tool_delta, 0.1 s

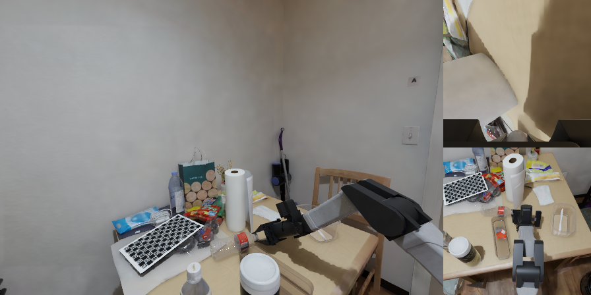R 122 487 681, -53 58 62, 21 80 -56, 25. Camera 525, -1 14 99, 100 4 0

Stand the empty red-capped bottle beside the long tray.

R495475484501500499475
